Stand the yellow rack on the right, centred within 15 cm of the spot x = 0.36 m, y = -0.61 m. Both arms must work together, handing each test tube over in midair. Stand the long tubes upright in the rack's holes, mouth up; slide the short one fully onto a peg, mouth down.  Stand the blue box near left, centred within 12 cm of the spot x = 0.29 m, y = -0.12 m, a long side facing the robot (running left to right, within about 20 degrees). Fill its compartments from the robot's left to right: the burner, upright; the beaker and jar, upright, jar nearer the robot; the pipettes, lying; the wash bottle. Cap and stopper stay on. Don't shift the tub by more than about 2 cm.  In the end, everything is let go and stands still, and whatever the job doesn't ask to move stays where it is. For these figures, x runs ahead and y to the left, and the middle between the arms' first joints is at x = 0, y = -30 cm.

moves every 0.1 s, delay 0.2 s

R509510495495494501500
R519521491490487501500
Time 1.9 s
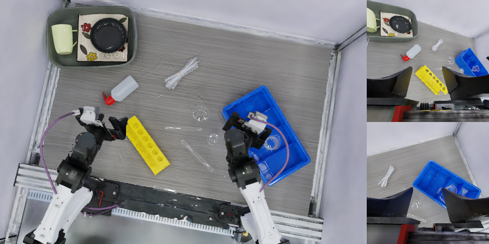C584 R556820285538550578590501456086 L440813289529543585593467485087

R526529486485481501500
R527528485485476502500
R521525486485473502495
R518528486484471502495
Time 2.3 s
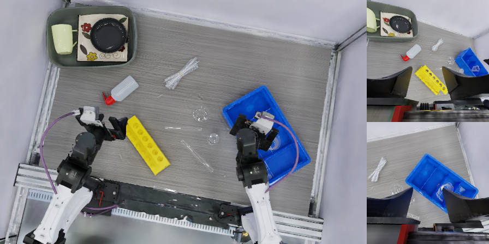C584 R564828281532559574592498462086 L440813289529543585593467485087

R508519490489476501500
R508521490489475501500
R510525489487474501500
R508522491489478501500
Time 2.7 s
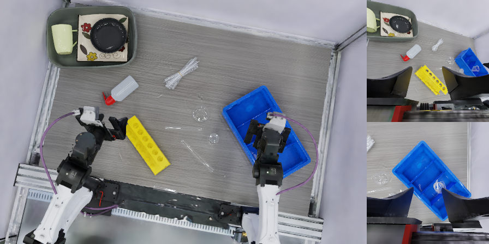C584 R573835277518570569598496478082 L440813289529543585593467485087

R513523490489480501500
R509519491491481502500
R512517491491482502500
R509512494494487501500
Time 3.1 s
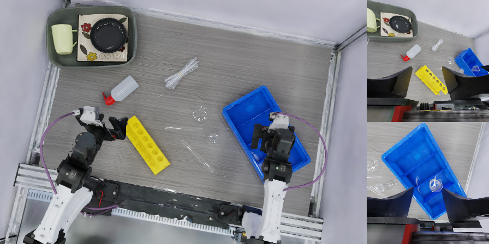C584 R578842273507578562600496495082 L440813289529543585593467485087

R506507497496488501494
R505501501498490501494
R508501501498491502500
R509500502498493502500
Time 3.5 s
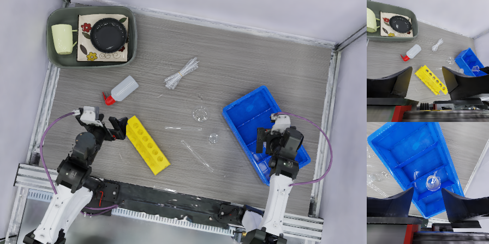C584 R581848270500584555600497505079 L440813289529543585593467485087

R507498503500493501500
R505496504501494501500
R505496504501494501500
R506496505500495501500
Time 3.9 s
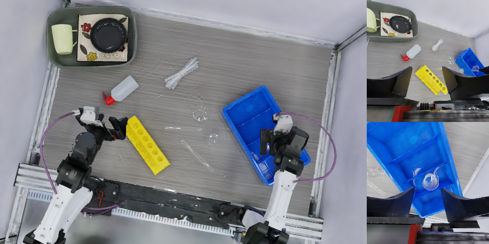C584 R584851269497586551600499509077 L440813289529543585593467485087

R505495505501495501500
R503493506502496501500
R501492506503497501500
R500491506503497501500
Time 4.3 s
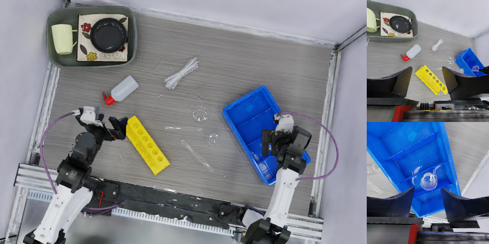C584 R586853268495587548599499511077 L440813289529543585593467485087

R500491506503497501500
R500491506503498501500
R500492506503498501500
R499496504
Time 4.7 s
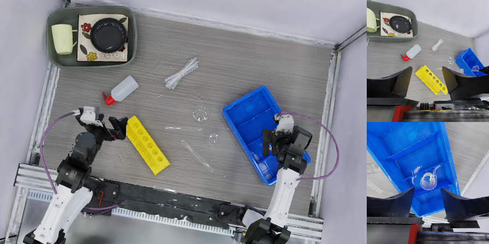C584 R586852268494587549599499513077 L440813289529543585593467485087

hold
hold
hold
hold
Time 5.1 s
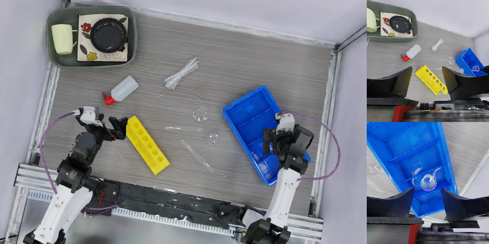C584 R586850270493586551599500514077 L440813289529543585593467485087

hold
R504508505502501499500
R508516511505501498500
R507526509504501498500
R503532504502501499500
R500530501500500500500
R500524501
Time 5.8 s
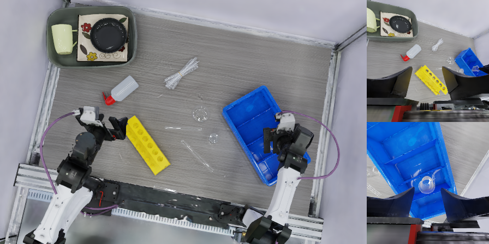C584 R587853271494585552599499514077 L440813289529543585593467485087

R501517502
R500516500501500499500
R500515499
R499516498500500500500
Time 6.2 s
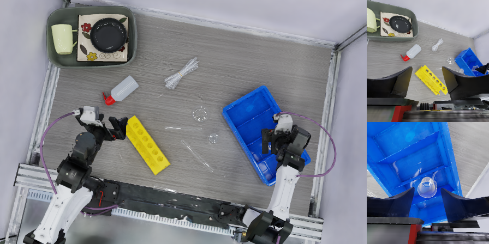C584 R587860271493585551599500514077 L440813289529543585593467485087

R499517497
R499517497
R499517497499500500500
R499514498
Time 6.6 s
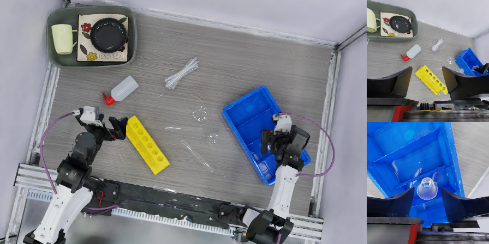C584 R587863270493586551599500514077 L440813289529543585593467485087

R499511499
R499508498
R499507498
R499507497
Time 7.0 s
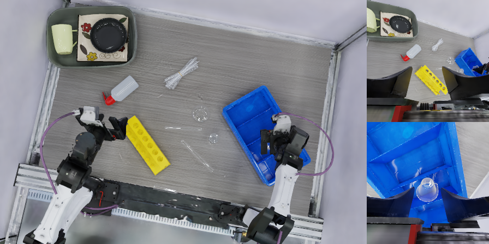C584 R587865270493586551599500514077 L440813289529543585593467485087

R499507497
R499506498
R500503500
hold
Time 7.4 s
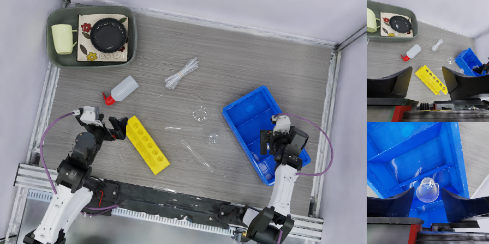C584 R587866270493586550599501514077 L440813289529543585593467485087

hold
hold
hold
hold
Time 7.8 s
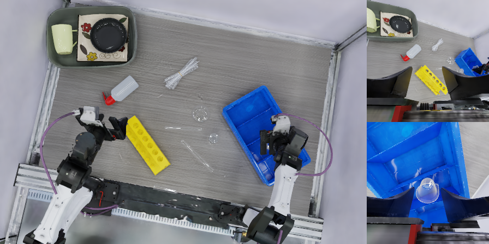C584 R587866270493586551599500514077 L440813289529543585593467485087

R499501499499500500460
R499500499499500500460
R500500499500500500460
R501500498500501500460
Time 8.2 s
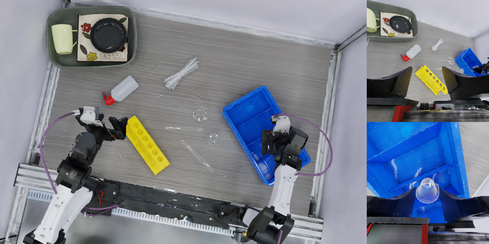C584 R587866270493586551599500514060 L440813289529543585593467485087

R500500498500501500460
R499500499500500500460
R498489495498500501490
R497477492496500502490
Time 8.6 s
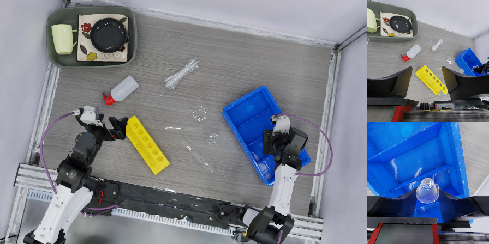C584 R587866270493586551599500514055 L440813289529543585593467485087

R497463492497500501490
R498451496
R501444501501501499490
R502444501501503499490
R501449510501506500490
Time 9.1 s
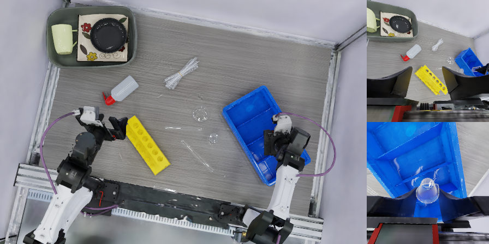C584 R586859269492587548599502514055 L440813289529543585593467485087

R499452519500509500490
R497464531501511500490
R493477540500512501490
R492489542499513502490
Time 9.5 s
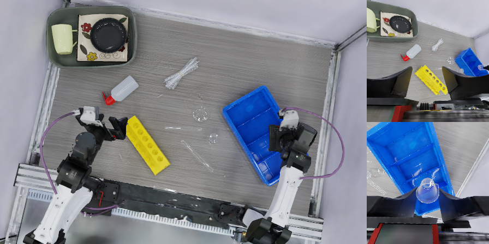C584 R588844274495585552599499510055 L440813289529543585593467485087

R495492533499512502490
R497496534502511500490
R497500534503509500490
R498506530504507499490
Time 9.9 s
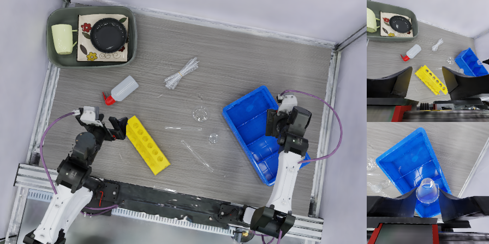C584 R585843285498586550600501503055 L440813289529543585593467485087

R501509526506505499490
R504512520507505498490
R504517516507504498490
R503524511505503499490
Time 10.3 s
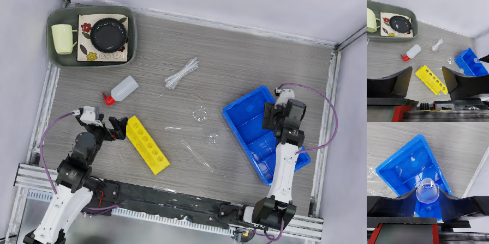C584 R584847290499587550600501499055 L440813289529543585593467485087

R502526510504503499490
R501525509503502499490
R502515510503502499490
R502511509503502499490
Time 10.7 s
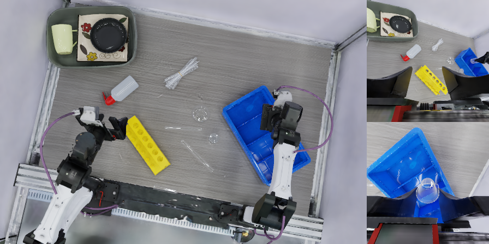C584 R584856290500586550600501498055 L440813289529543585593467485087

R502508509503502499490
R501510506502502499490
R501511505
R501510505
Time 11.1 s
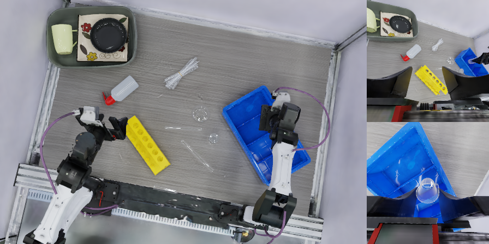C584 R584861290500586550600501498055 L440813289529543585593467485087

R501509506
R501508506
R501507506501502500490
R501506506
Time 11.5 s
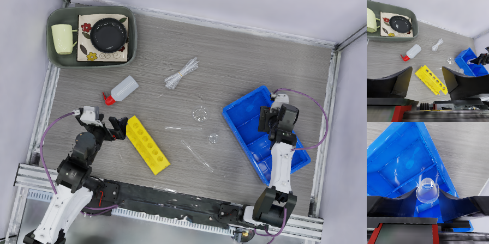C584 R584864290500587550600501498055 L440813289529543585593467485087

R501503506
R501501506
R501500505
R500500505
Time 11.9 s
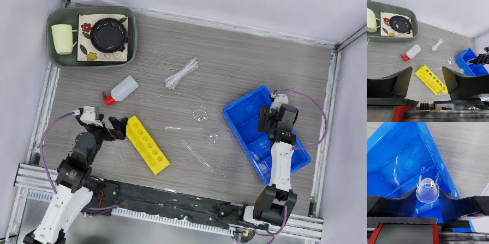C584 R584866290500587549600501498055 L440813289529543585593467485087

R500500505
R500500505
R500500505
R500500504
R500500502
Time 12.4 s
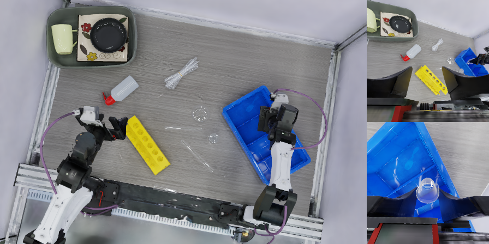C584 R584866290501587550600501497055 L440813289529543585593467485087

hold
hold
hold
R499499500500500500514
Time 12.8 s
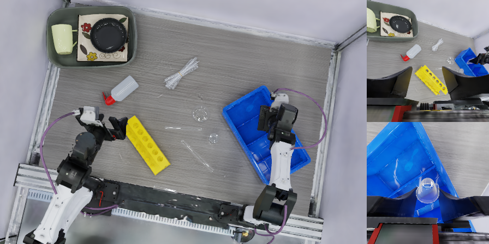C584 R584866291501586551600501496055 L440813289529543585593467485087

R500500500500500500514
R500499500500500500513
hold
R500498500
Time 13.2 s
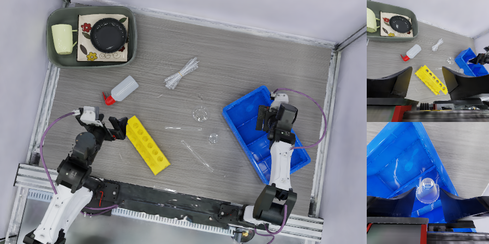C584 R584867291501586551600501496066 L440813289529543585593467485087

R500498500
R500498501
R499490497499500500500
R498483493497500501500
R498469493497500501500
R499456494
R500443498501501499500
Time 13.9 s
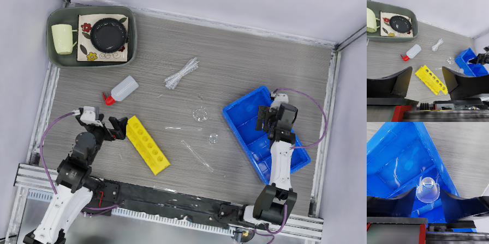C584 R583866290501587549600501496068 L440813289529543585593467485087

R501435500503502499500
R499448494504510498493
R497466486503518499493
R495489477501525499487
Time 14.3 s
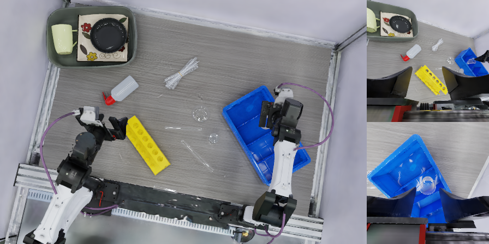C584 R584854292501586550600501496068 L440813289529543585593467485087

R496502475500529500491
R499512476501531499486
R502512480503532498492
R504509484505533497487
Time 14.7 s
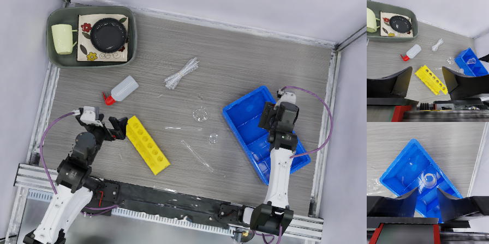C584 R582847289513585551597500476053 L440813289529543585593467485087

R505505487507533496492
R506504488508534496487
R505506486508534496492
R506502489507526496494
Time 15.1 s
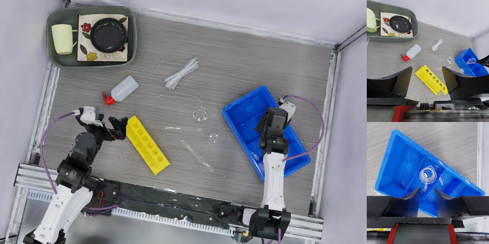C584 R581852283528585546587498450038 L440813289529543585593467485087

R507502489506524496491
R508501490506523496492
R507502489505522496494
R506501489504517496500
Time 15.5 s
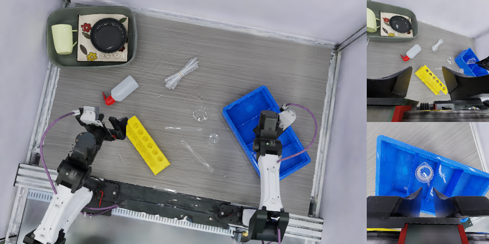C584 R580854280540582541572499431027 L440813289529543585593467485087

R505502489503515496492
R505503487501515496492
R504504486501515497494
R504505484500516497500
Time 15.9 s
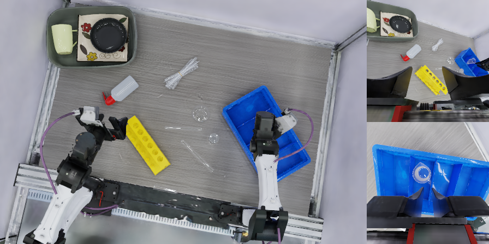C584 R580855279547580538561502421020 L440813289529543585593467485087

R505506484498512497500
R506506484497509496500
R506506486496505496500
R506506486496504496500
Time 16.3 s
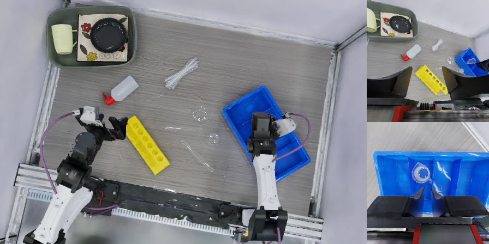C584 R580855279551579536552505415017 L440813289529543585593467485087

R505505487495502497500
R505505487495502497500
R505503489496501497500
R504502492497501498500
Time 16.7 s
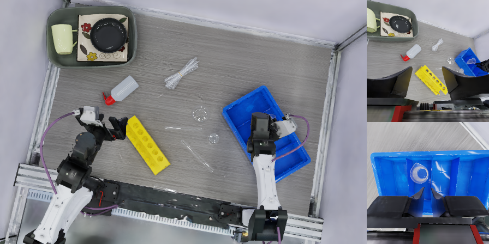C584 R580856278552578534550504413017 L440813289529543585593467485087

R502500495
R501498499
R500498500
R500498502
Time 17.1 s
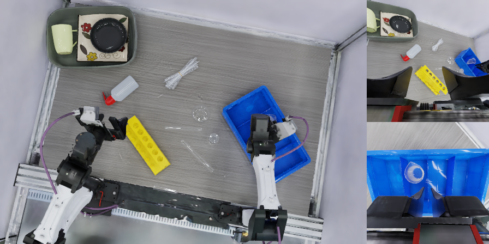C584 R581857275554578530549500413017 L440813289529543585593467485087

R500498502
R500498502
R500498502
R500498502
R500498502
R500498502
R500498502
R500498502
R500498502
R500499502
R500499502
R500499502
R500499502
R501507507504499500500
R502515513507499500500
R502525510505499500500
R500531503501498500500
